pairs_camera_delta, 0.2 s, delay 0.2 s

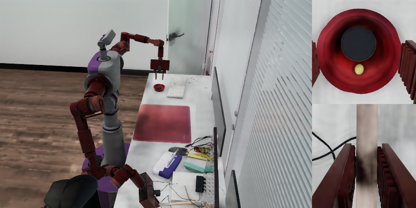R 4 508 1396, 43 73 54, 9 56 -83, 12. L 29 -223 2370, -5 98 21, -99 -7 9, 49. Camera 1264, 0 -83 -56

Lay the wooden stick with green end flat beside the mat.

R: position x=-21 y=-38 z=+57 rotation rx=+0.2 ry=+23.1 rz=+15.7 grip=-12 | L: position x=+1 y=-1 z=-2 rotation rx=+0.1 ry=-0.1 rz=-0.2 grip=-1
